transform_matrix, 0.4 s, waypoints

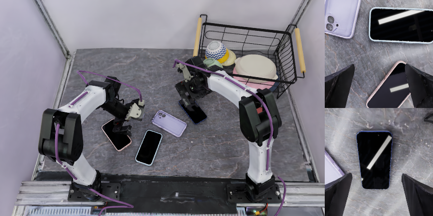R 391 -92 76, 32 21 -92, 53 -85 -1, 84. L 259 163 90, -17 -64 -75, -96 28 -2, 85. Camera -168 12 973, 50 3 -87, 1 -100 -3
right matrix: 0.782 0.533 0.324 0.391 0.489 -0.846 0.211 -0.092 0.387 -0.006 -0.922 0.076; gripper: 0.084
left matrix: -0.216 -0.961 -0.172 0.259 -0.715 0.275 -0.643 0.163 0.665 -0.016 -0.746 0.090; gripper: 0.085

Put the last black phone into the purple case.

right matrix: 0.780 0.530 0.332 0.391 0.485 -0.848 0.213 -0.092 0.394 -0.005 -0.919 0.077; gripper: 0.085
left matrix: -0.180 -0.966 -0.183 0.239 -0.729 0.256 -0.634 0.182 0.660 0.019 -0.751 0.088
